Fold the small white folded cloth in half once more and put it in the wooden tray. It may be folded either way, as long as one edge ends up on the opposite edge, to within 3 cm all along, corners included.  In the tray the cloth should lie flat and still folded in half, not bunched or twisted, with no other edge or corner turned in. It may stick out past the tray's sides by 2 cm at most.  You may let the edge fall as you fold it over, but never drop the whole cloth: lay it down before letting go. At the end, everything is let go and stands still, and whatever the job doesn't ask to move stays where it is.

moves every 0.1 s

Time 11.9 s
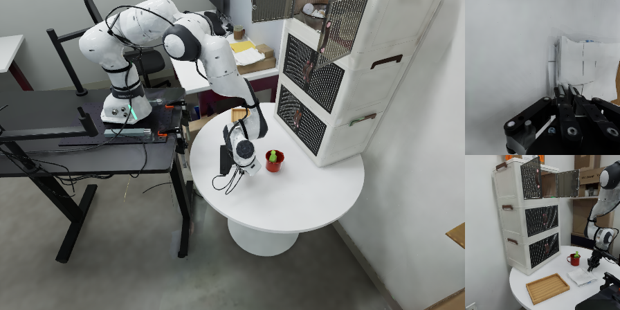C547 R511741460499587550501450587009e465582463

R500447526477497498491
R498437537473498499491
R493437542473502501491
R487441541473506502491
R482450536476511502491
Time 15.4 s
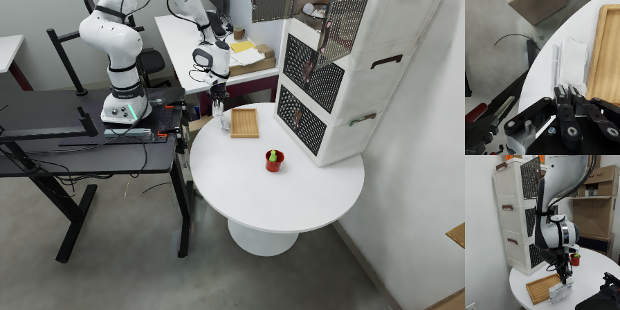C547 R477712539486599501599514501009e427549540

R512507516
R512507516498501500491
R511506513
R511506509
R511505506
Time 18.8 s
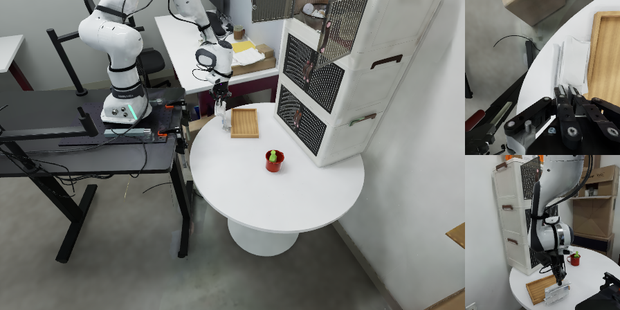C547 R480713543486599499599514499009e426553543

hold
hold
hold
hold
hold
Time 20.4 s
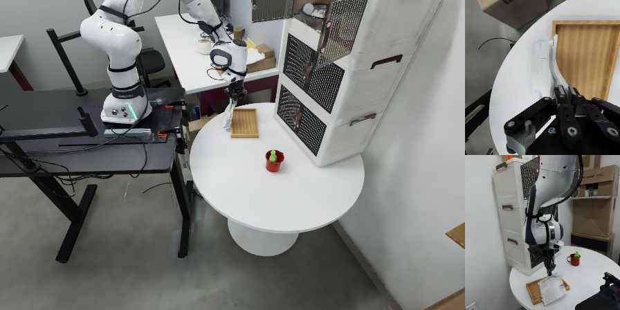C547 R503712546493600501600507500009e434559542

R548512501498501493491
R543513501498500493492
R546518500497500492491
R545522500497500491492
R543524501497499491492
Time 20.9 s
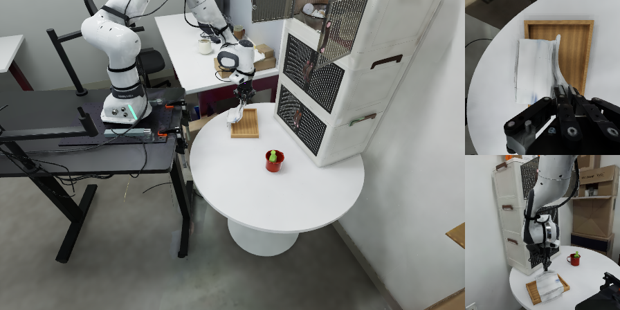C547 R517714546501600502600499499009e438564542

R532522502497499493491
R527523503498499493491
R524522504498500494491
R522522505499500494491
R520521505499500495492
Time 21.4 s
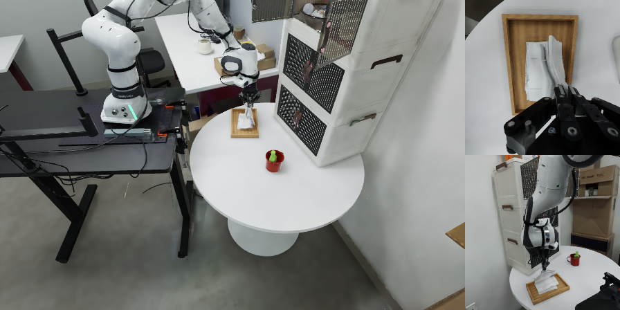C547 R525717545507600500600493500009e441570542

R518519506500500495491
R516518506500500496492
R515517506500500496492
R515517506500500496491
R514517506500500496491
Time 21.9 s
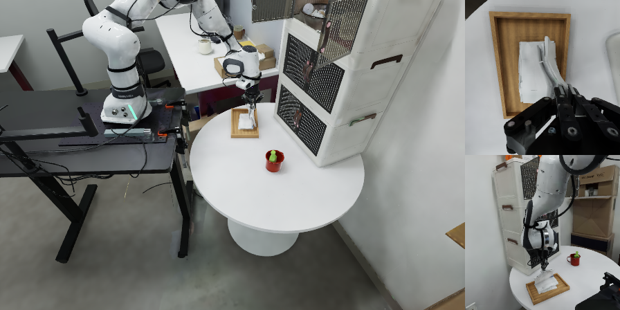C547 R529720545510600500600490500009e443573542

R511516506500500496491
R508515506500500497491
R506513506
R505512506
R505512506
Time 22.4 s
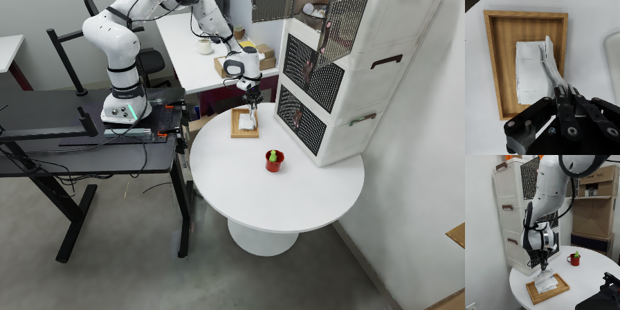C547 R530721545511599499599489500009e443575542

R505511506
R504511505
R503508503
R502505502
hold
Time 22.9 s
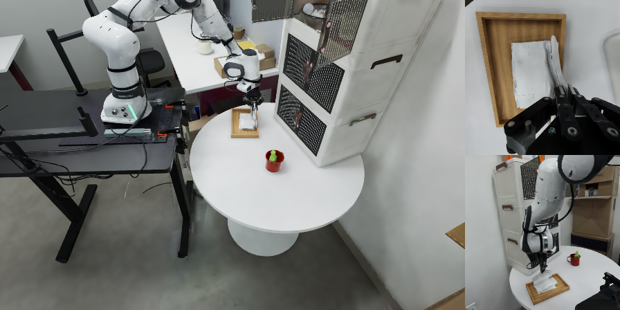C547 R532724546512599500599488499009e444578543

hold
R499497500
R498497500
R498497500
R498497499
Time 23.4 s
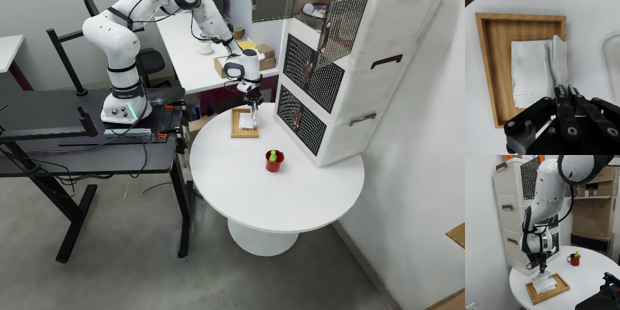C547 R532724547513599500599487500009e444579543

R498497499
R498497498
R499497498
R498497498
R498498498
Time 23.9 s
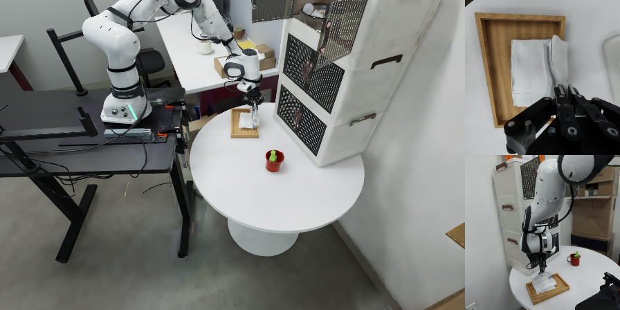C547 R532724547513599500599487500009e443579543

R497498498
R497499499
R497498499
R498498500
hold
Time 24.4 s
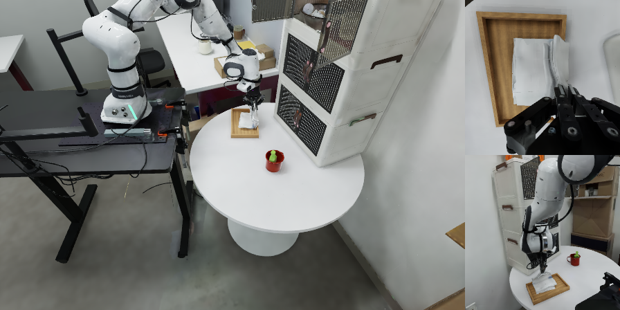C547 R532724546513599499599487500009e443578543

hold
hold
hold
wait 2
R486505501500500497492
R472510502500500494492
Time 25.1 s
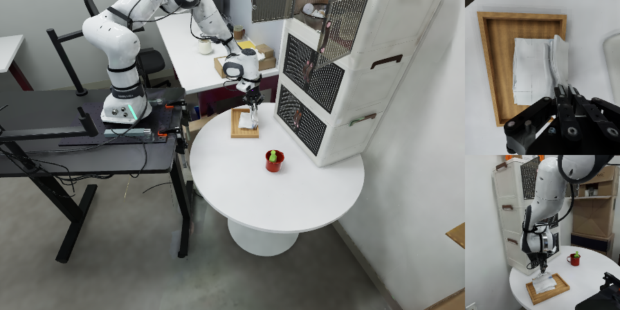C547 R530724546514599500599486500009e443578543

R460515503500500493492
R453518503500500493492
R457518502500500494492
R466516501501500495492
R476513499501501496492
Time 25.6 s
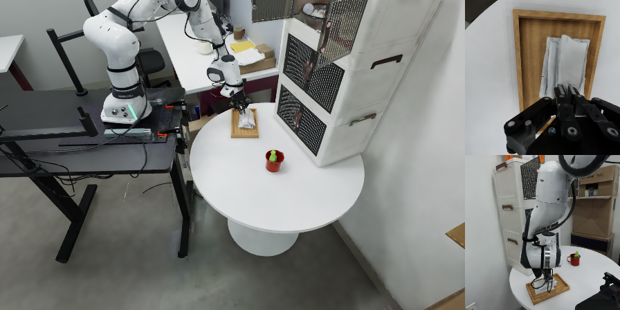C547 R513731547523597498597477501009e443578543

R490507498502501498492
R495506498502501498492
R496507499502501498492
R495509500502502498492
R495511500502502498492
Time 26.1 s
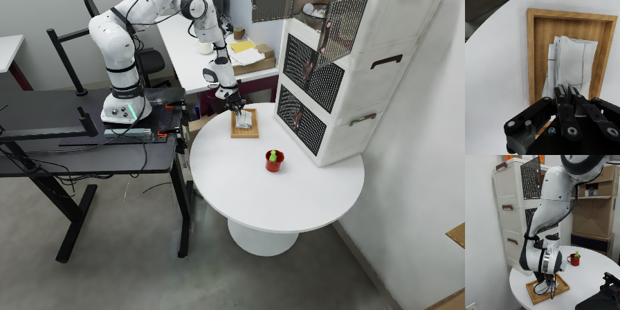C547 R508733547526597498597474501009e451579534

R497513499
R497514500
R497515500
R497514501501501498492
R499512501
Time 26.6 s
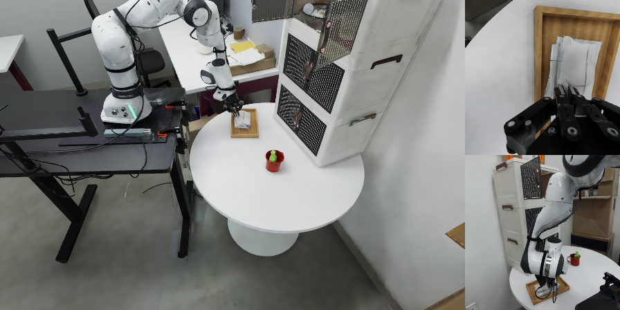C547 R506735547527596498596473502009e456581528

R501511501e505510496
R503509501502502499492e502508499
R504508500502503499492
R503507500
R503507500
